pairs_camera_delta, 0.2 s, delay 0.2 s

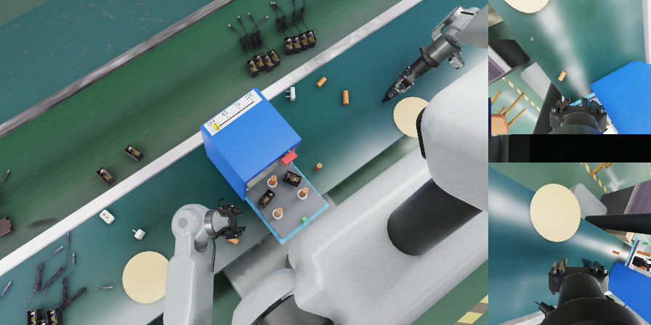R 471 -218 1311, -49 53 69, -43 54 -72, 48. L -3 169 1138, 35 12 93, -13 -98 18, 35. Camera 1242, 1 -28 -96

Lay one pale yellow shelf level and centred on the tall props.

R: position x=+11 y=+4 z=+4 rotation rx=-6.6 ry=-7.5 rz=+13.2 grip=-10 | L: position x=-21 y=+21 z=+11 rotation rx=-2.5 ry=+1.8 rz=+15.4 grip=+1
